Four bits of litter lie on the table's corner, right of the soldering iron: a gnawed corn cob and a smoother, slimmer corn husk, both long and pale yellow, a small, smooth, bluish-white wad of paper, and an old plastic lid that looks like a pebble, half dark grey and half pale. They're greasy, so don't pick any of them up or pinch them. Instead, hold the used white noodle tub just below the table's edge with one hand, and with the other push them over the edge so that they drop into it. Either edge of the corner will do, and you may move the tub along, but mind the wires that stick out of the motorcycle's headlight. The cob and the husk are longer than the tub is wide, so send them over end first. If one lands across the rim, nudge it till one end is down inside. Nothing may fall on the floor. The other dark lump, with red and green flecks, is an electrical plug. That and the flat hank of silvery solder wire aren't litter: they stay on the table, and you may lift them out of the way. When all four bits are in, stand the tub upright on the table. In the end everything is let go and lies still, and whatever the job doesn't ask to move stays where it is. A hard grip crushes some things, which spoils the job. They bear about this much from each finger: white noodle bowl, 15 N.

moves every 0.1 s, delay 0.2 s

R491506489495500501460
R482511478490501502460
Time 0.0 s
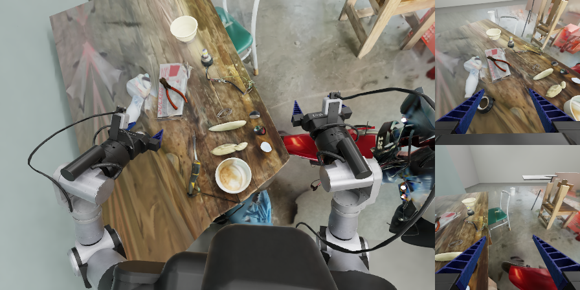C570 R559667347489527596599499512104e571689234 L423667328524557579595501470104e393670230

R477510474489500503460e507496505
R484505484494500502460e517494503
R486506484494500500468
R481511477490500501485
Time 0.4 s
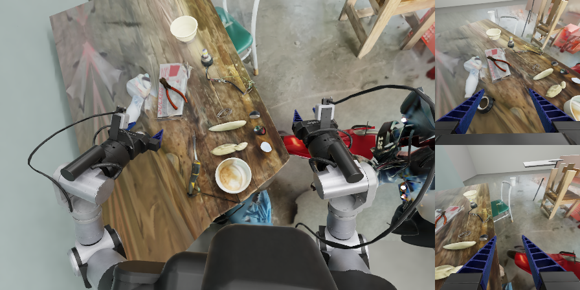C570 R552671339489539592599505511049e571688235 L423667328524557579595501470104e393670230

R477510474489500502500
R485505484494500502500e512493508
R484505484494500502500e516491509
R482511477490500501500
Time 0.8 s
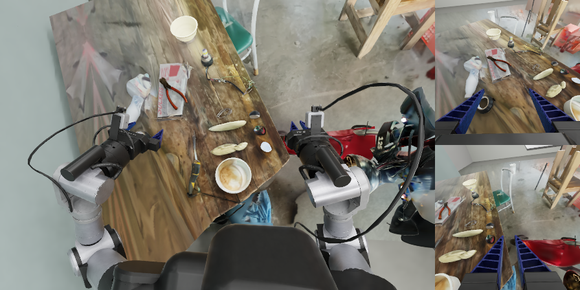C570 R546676331488550586599508509026e571687238 L423667328524557579595501470104e393670230

R476510474489499502500
R484506484493499502500e506492511
R484506484494500502500e540473519
R483510478491501501500
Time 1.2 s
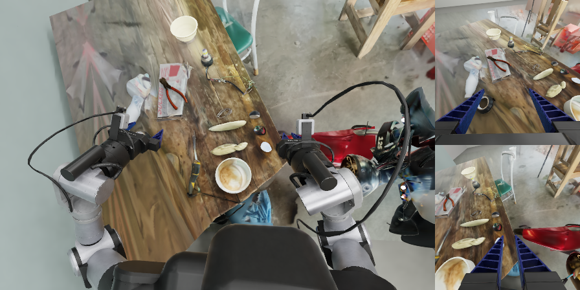C570 R538680322487561578599512507026e574683242 L423667328524557579595501470104e393670230

R480512475489499500500
R487506485493499500500e522467520
R487506485494499500500e512473518
R482511478491500501500
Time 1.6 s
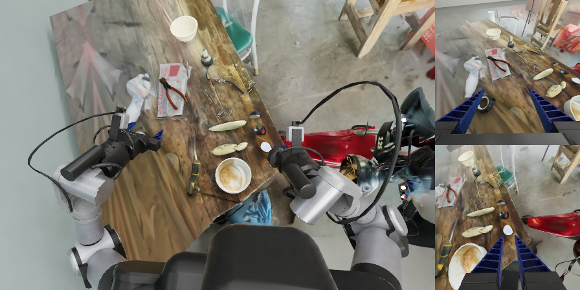C570 R531684313485571569599517504026e588670251 L423667328524557579595501470104e393670230

R479512474489500501500
R487507484493500501500e503479514
R488507485493500501500
R482511478490500502500
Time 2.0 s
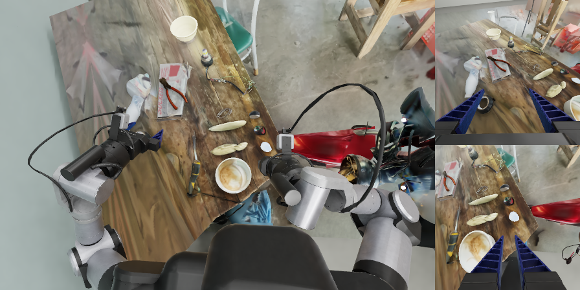C570 R524688304484579559598519501026e590661258 L423667328524557579595501470104e393670230

R479511476490500502500e490490513
R487507484493500501500e496487511
R489506488494500501500
R489507487494500501500
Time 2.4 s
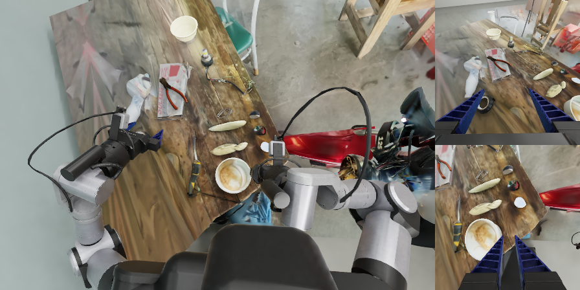C570 R518692295482585549598522497026e587657263 L423667328524557579595501470104e393670230

R489506487495500501500e497489507
R492505490496500501500e502483508
R495503494497500500500
R495503494497500500500
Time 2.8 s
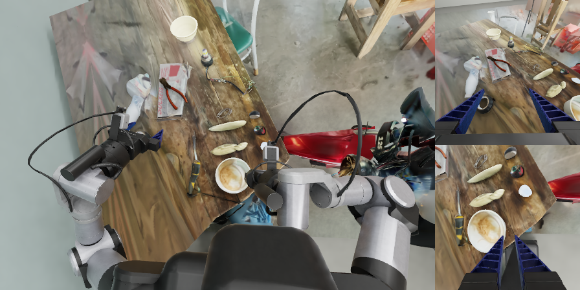C570 R513695290480589542597524495026e585655265 L423667328524557579595501470104e393670230

R495503494497500500500e501486506
R496503494e504481506
R497502497499500500500
R496502495498500501500
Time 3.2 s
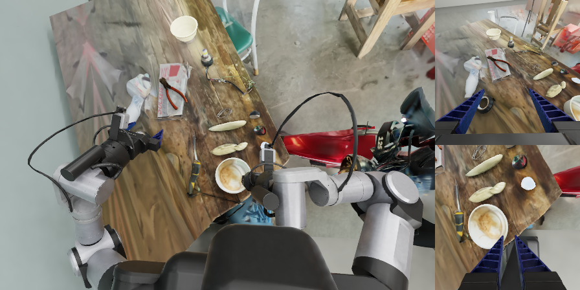C570 R511696287480590538597524494026e586651267 L423667328524557579595501470104e393670230

R497502496e503485504
R498501498e504484504
hold
hold
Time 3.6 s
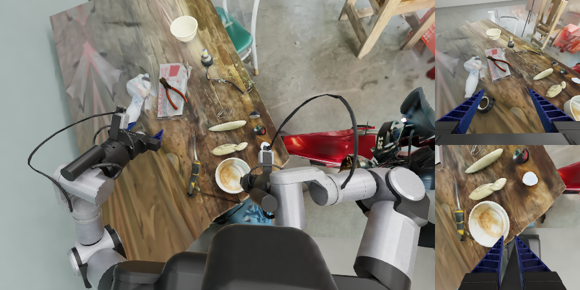C570 R510697286479591536597525493026e586646269 L423667328524557579595501470104e393670230

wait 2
R497510507
R495518512
R496520510
R496516508e499497502
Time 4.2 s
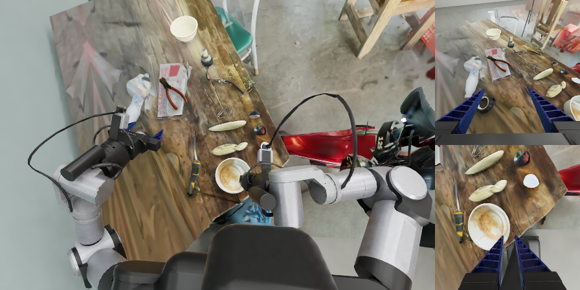C570 R509699288480591537597524494026e586645269 L423667328524557579595501470104e393670230

R497513506e499495502
R499510506
R499509504
R498508502
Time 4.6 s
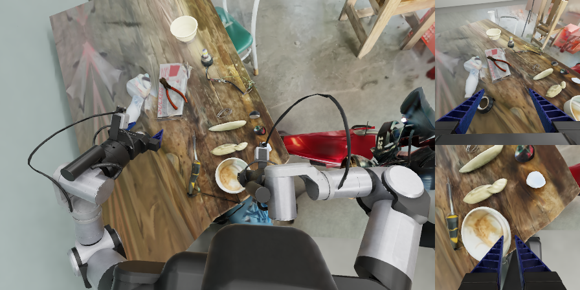C570 R508705291480591536597524493026e586646269 L423667328524557579595501470104e393670230

R498507502
R498507502
R498508502
R498506501
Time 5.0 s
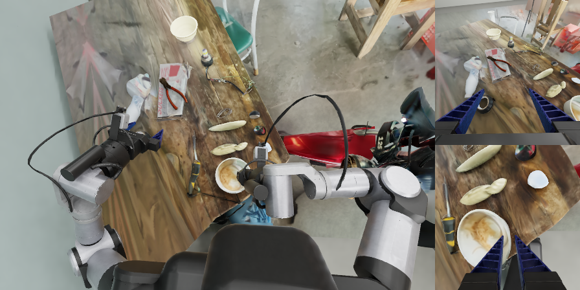C570 R507708292480591536597524493026e586647269 L423667328524557579595501470104e393670230

R499503500
hold
hold
hold
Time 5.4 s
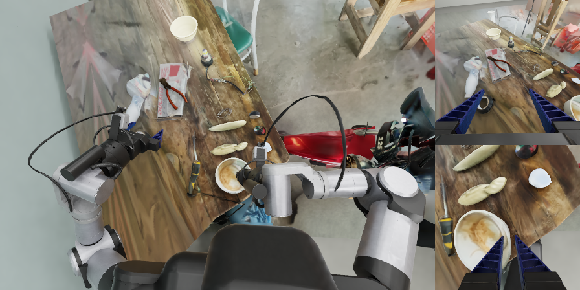C570 R507710293480591536597524493026e585648269 L423667328524557579595501470104e393670230

R499500500499499500479
R500500500499499500479
R500499500500500500491
R500500500
hold
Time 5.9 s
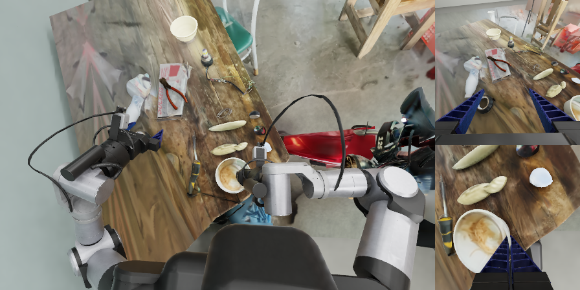C570 R506710293480591535597524493005e585648268 L423667328524557579595501470104e393670230

hold
R500500500500500500506
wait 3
R504486505500504500500 L500500500500500500460
R509473510500507500500 L500500500500500500460
R511467515501508500500 L500500500500500500460
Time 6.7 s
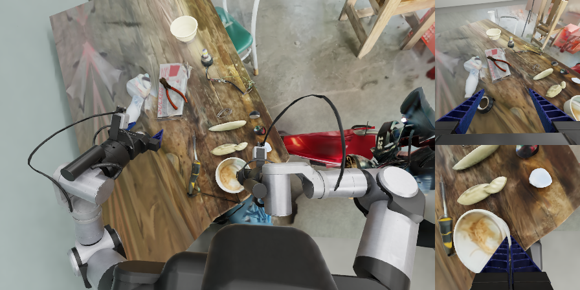C570 R507709293480591535597524492005e585648269 L423667328524557579595501470097e393670230

R516477520501508500500 L500500500500500500460
R521486527501509500500 L500500500500500500460
R523491528500509500500 L500500500500500500470
R522495528500508500500e510487497 L513506505499504502486
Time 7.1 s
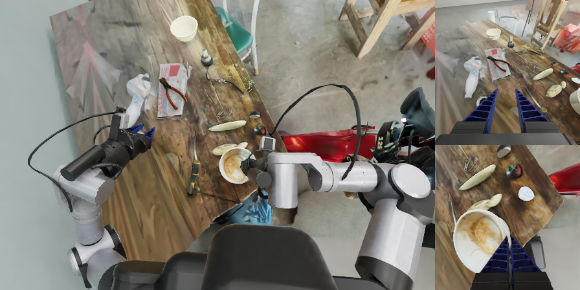C570 R512699299484591538595524482005e587642270 L423667328524557579595501470034e393670231

R523499528500508500500e510489497 L526512509499509504500
R524501528500508499500 L533514511499511504500
R515501517500505499500 L520509507499506502500
R515501518500505500500 L520509507499506503500
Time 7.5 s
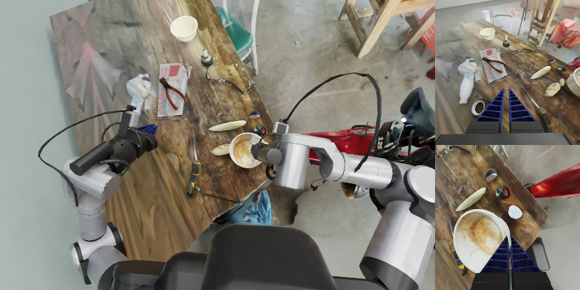C570 R521698311489591539593524471005e591638268 L430670331528558576593504462013e394670234

R519501524500507500500 L526512510498509504500
R525501528500509500500 L533514511498511504500
R515500517500505500500 L519509507499506502500
R516501517500505500500 L520509507499506503500
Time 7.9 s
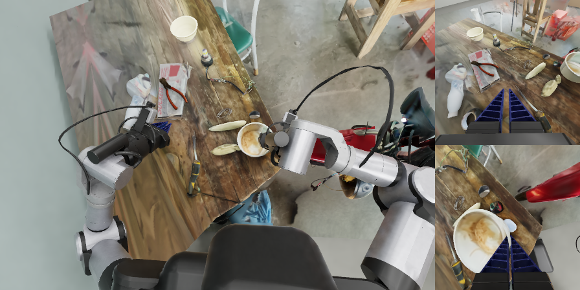C570 R528698320493591540590523463005e593637267 L440675334534561571587508452013e396669239

R519501523499506500500 L527512510499509504500
R524501528499508500500 L533514511498511504500
R515500518500505500500 L519510507499506502500
R514500517500505500500 L520509507499506502500
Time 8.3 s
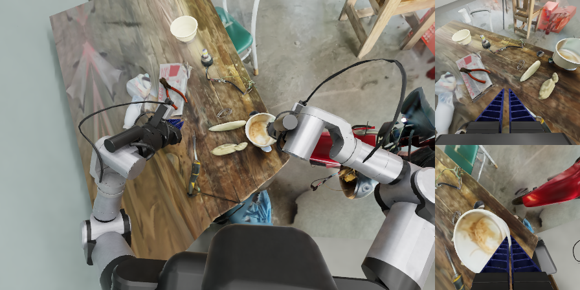C570 R536699328496592540587523456005e593637267 L450679338539564566581511442013e399669246

R519500524500507500500 L527513509498509504500
R523501529500508500500e493504503 L532514511498510505500
R514500517500505500500e495505502 L519508507499506503500
R514502516500505500500 L520509507499506502500
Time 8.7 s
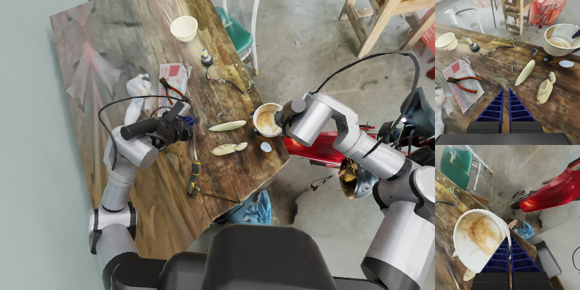C570 R543699337499592540583523449005e592636268 L460684341543568560573513433013e403668252

R519502523500506500500 L527512509499509504500
R524501528500508500500 L532515510498510504500
R515500518500505500500 L519508507499506502500
R514506516500505500500 L519509507499506503500
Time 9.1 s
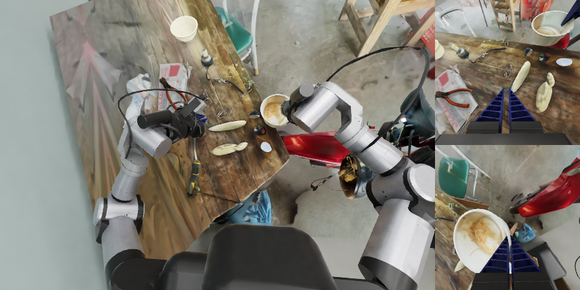C570 R550700346502592540579523443005e589637270 L470689345546571554564516425013e409666259

R517513521500506500500 L527513509499509504500
R521516523500507499500 L532515510498510504500
R517523516500504499500 L530515509498510504500
R512530510 L530514509498510504500
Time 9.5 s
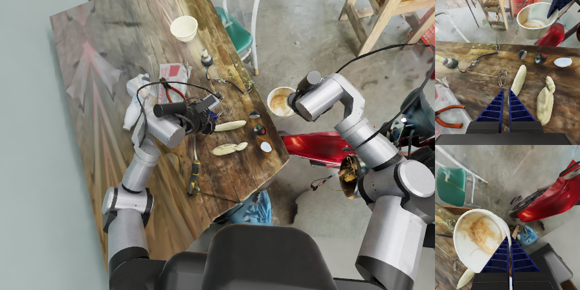C570 R556703354505592539574523437005e585638272 L480693348548574547554517418013e417665265

R511534506 L528514508498509504500
R508534504 L528514508499508504500
R507533502 L527514507499508504500
R505531501 L523513506498507504500
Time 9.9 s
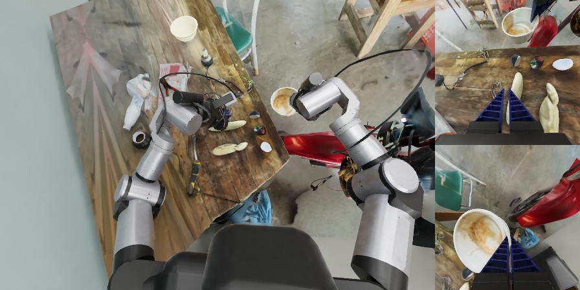C570 R560714359506591540573523436005e580642273 L492699352550577539541518410013e427661272

R504520500 L514508504499504502500
R502515499 L511507503499504502500
R501515499 L512508503499505502500
R501516498 L513506503499504501500
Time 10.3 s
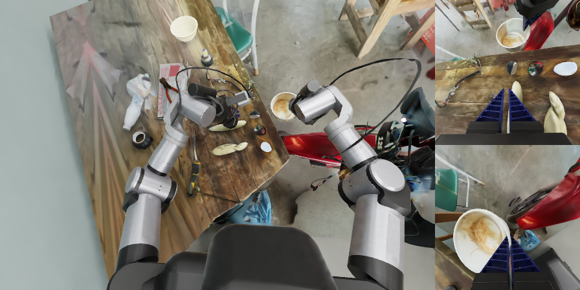C570 R561724360507592540573523435005e576646273 L500703354550580533531519407013e436658276

R501513498 L509505502499502501500
R501510499 L508504501500502501500
R501508499 L507503501500502501500
R502507498 L505503501500502501500
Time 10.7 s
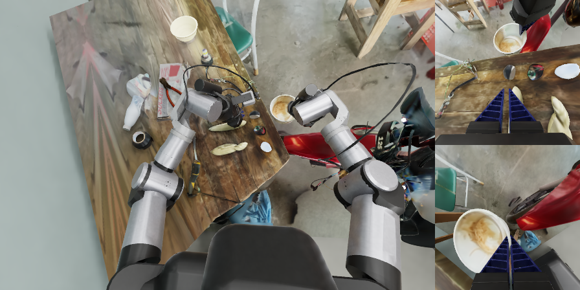C570 R561729360507592540573523435005e574648273 L505706355550581530526518405013e441655278

R501507498 L505503502500502501500
R501508499 L505503501
R500507499 L505503501499502501500
R501505499 L504502501e503492503
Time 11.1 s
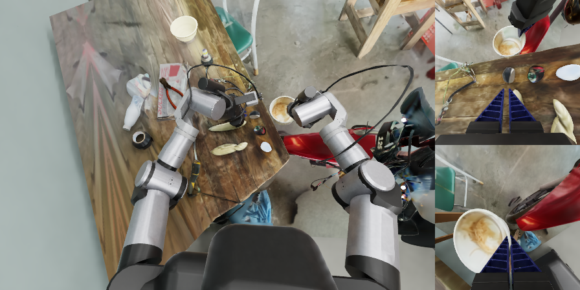C570 R560732360507592540573523435005e573649273 L507707356550582528524519405013e444653278

R501503499
R502502499 L498501501
R502501499
R502501499
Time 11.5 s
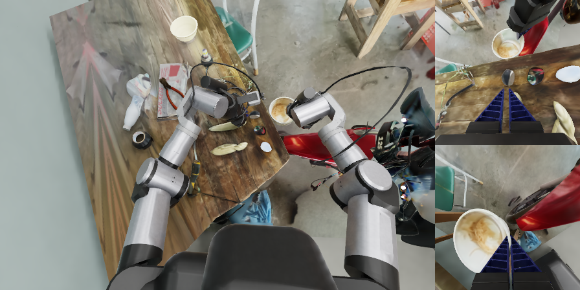C570 R560733360507592539573523435005e573650273 L509707356550582527522518404013e446651279

R502501499
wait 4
L500502500
L500505500
L500506500501500500500
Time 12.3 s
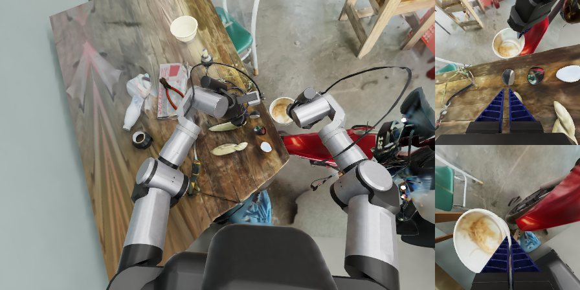C570 R561733359507592539573522435005e573650273 L508707356550582527522518404013e446651279

L500506499
L500506500
L500505501
L500506500501500500500
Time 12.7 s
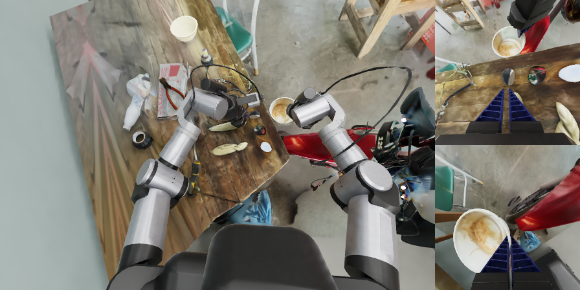C570 R561733359507592539573522435005e573650273 L508709356550582528522519404013e445652279

L501506500e495500500
L500506499e496498501
L499505500
L500505500
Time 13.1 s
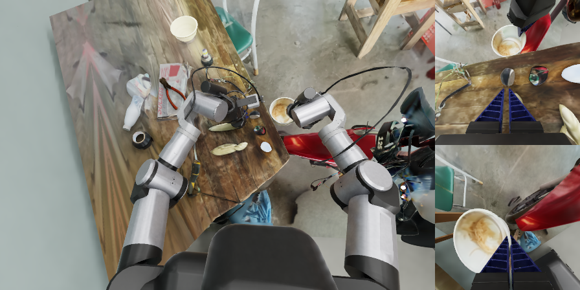C570 R561733359507592539573522435005e573650273 L508712356550582528523519405013e444653279

L500506499
L501506499
L501507499
L501506499
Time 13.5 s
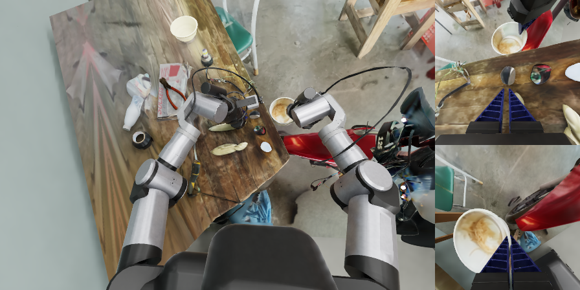C570 R561733359507592539573522435005e573650273 L508714357550582529523520405013e444653279

L501506499
L501506499
L500500500
L500500500
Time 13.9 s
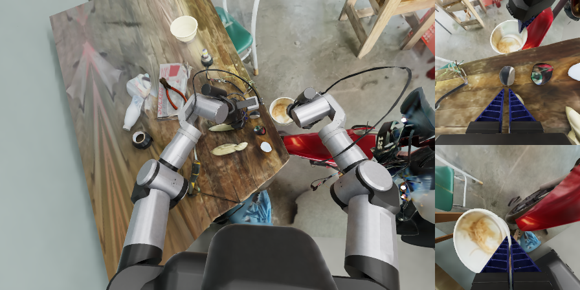C570 R561733359507592539573522435005e573650273 L508715357550582529523520405013e445653278

hold
hold
hold
hold
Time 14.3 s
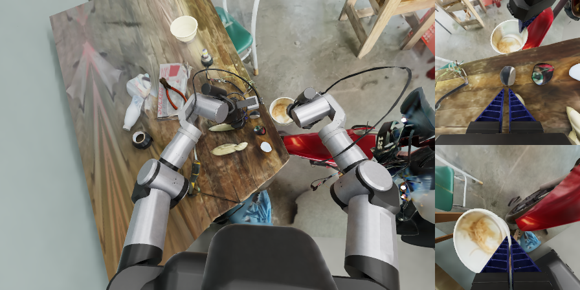C570 R561733359507592539573522435005e573650273 L508715357550582529523520405012e445653279

R491500498 L501499498
R483500495 L501498497
R477500493 L510498501504501499500
R477500493 L519499504508502498500
R486500496 L525500503508502497500
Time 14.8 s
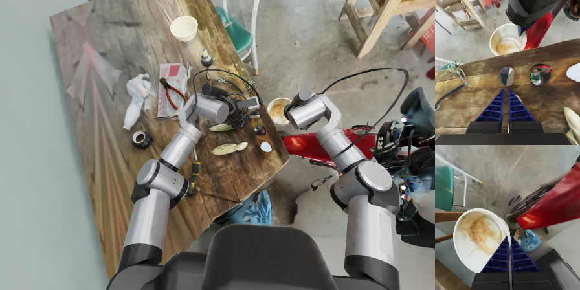C570 R557733358507592539572522434005e573650273 L509715357550581530522521405012e445654278

R494500499 L524499504508502497500
L523499504508502497500
L523500503508501497500
L524500503507501497500e505500500
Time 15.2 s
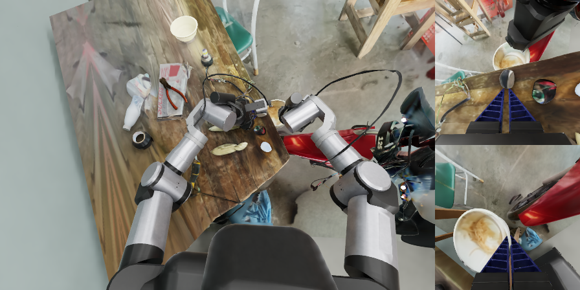C570 R552733357507592539573522435005e573651273 L518714359554575538521531407012e447657277

L525499503507502497500e506498501
L507492503505501499500
L495489498
L490487499
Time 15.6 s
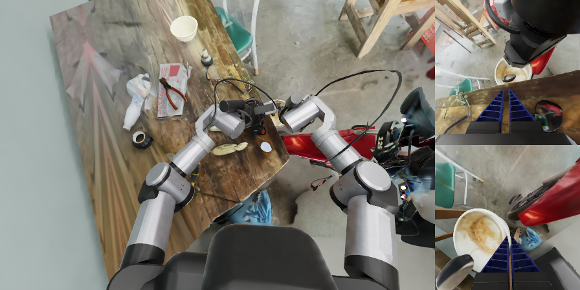C570 R552733357507592539573522435005e573651273 L527714360558569544521539411012e449658276

L496492499
L497493500
L496493499
L495492500
